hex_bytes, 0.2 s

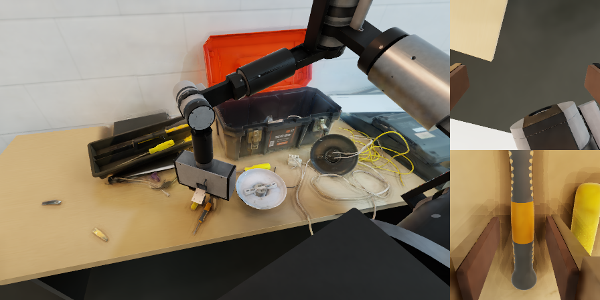R -48 518 346, 0 100 0, -92 0 39, 28. L -612 261 76, -1 100 -1, 50 0 -86, 74. Base. Head -30 42. Camera 539, 0 67 74, 100 0 0

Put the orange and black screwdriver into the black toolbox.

800802829800800800B5C800800800800800800000800800800800800
